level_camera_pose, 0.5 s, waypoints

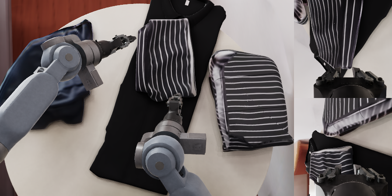R 91 1008 386, 19 67 72, 2 73 -68, 29. L -51 1007 581, 54 62 57, -74 67 -3, 29. Camera 1074, 0 93 36, 100 0 0
R523752347519567572502573432029 L487752395554562557426567497029

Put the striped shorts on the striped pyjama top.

R525750337518567572502573432030 L490748390554561558426567497030
